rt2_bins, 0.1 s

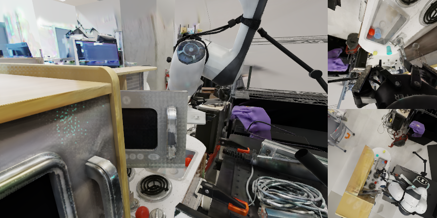R 559 -111 292, 38 -52 -76, 84 54 5, 72. Camera 283 470 537, 46 -84 -30, -88 -48 0

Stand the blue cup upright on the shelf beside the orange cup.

0 127 125 118 129 129 114 47
